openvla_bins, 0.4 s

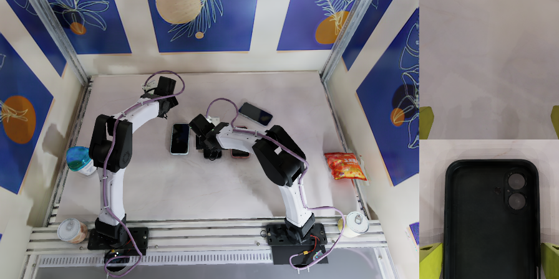R 11 11 1073, 0 3 100, 100 -3 0, 75. L -220 -150 1106, -28 -15 95, 85 -49 17, 92. Camera 952, -1 -51 -86

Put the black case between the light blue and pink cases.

128 129 130 127 128 127 165 128 128 128 128 128 128 255
